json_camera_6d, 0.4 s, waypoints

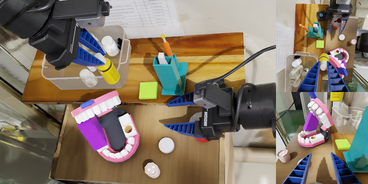R 78 55 753, -84 12 53, 14 -90 42, 47. L -80 -68 649, 59 37 72, -3 90 -44, 18. Camera 717, -28 -44 -85
{"right": {"position": [0.078, 0.055, 0.753], "rotation": [-0.521, -0.423, -0.741, 0.136, -0.899, 0.417], "gripper": 0.047}, "left": {"position": [-0.080, -0.068, 0.649], "rotation": [0.808, -0.240, -0.539, -0.029, 0.896, -0.443], "gripper": 0.018}}

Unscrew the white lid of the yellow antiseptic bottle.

{"right": {"position": [0.078, 0.055, 0.753], "rotation": [-0.521, -0.424, -0.741, 0.137, -0.898, 0.418], "gripper": 0.047}, "left": {"position": [-0.002, -0.002, 0.691], "rotation": [0.691, 0.151, -0.707, -0.465, 0.841, -0.275], "gripper": 0.000}}
